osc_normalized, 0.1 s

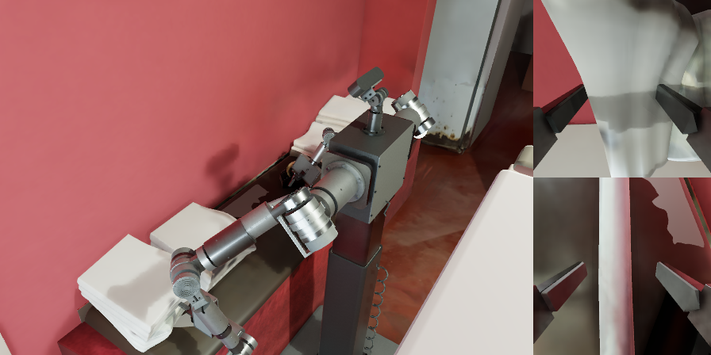R 462 -289 81, 31 42 -85, 93 -32 18, 73. L 371 563 164, 100 -2 -3, -3 2 -100, 71. Camera -504 1268 1400, 49 -67 -56, -81 -59 0

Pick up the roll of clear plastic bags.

[0.019, 0.029, -0.057, 0.000, 0.000, 0.000, -0.84, 0.001, 0.001, -0.011, -0.001, 0.011, 0.000, -0.80]
